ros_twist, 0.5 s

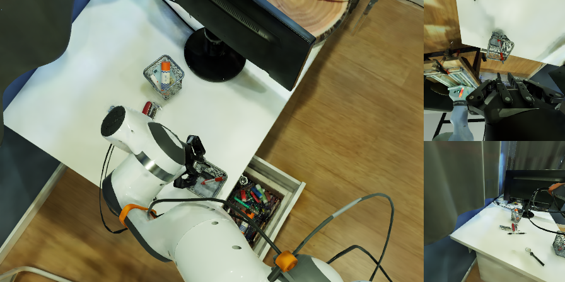R 334 362 238, -7 -52 -85, 99 -13 0, 26. Camera 136 305 1376, 24 4 -97, 15 -99 -1

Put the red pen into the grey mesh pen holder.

finished: true
